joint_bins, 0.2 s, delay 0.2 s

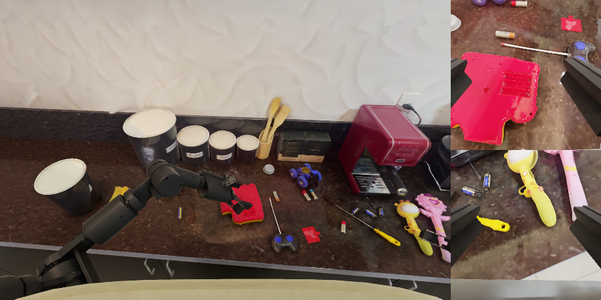R joints -25 -1 -16 -119 13 43 103, 403 -654 122, 61 -24 -76, -47 -88 -10, 78. L joints -115 -103 136 -80 -28 62 24, 560 -70 142, 23 -71 -66, -95 -31 0, 78. Torso joints 278. Base. Camera 115 1 779, 73 0 -68, 0 -100 0

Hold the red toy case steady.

128 128 128 128 128 128 128 255 128 128 128 128 128 128 128 255 128 135 132 128
